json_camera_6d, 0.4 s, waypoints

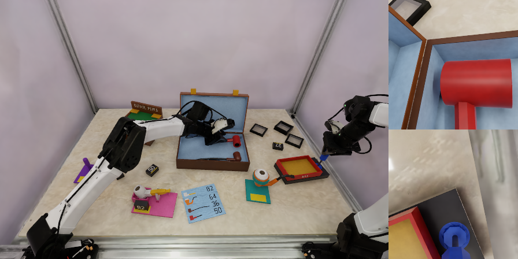R 506 87 723, 3 55 84, 99 12 -11, 21. L 132 35 858, 80 28 53, 7 84 -54, 29. Camera 638, 1 -76 -65
{"right": {"position": [0.506, 0.087, 0.723], "rotation": [0.166, -0.829, 0.535, 0.986, 0.124, -0.115], "gripper": 0.021}, "left": {"position": [0.132, 0.035, 0.858], "rotation": [0.596, -0.471, -0.650, 0.068, 0.836, -0.544], "gripper": 0.029}}

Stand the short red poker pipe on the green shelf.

{"right": {"position": [0.506, 0.089, 0.724], "rotation": [0.165, -0.827, 0.537, 0.986, 0.120, -0.118], "gripper": 0.000}, "left": {"position": [0.143, 0.047, 0.861], "rotation": [0.608, -0.476, -0.635, 0.069, 0.829, -0.554], "gripper": 0.029}}
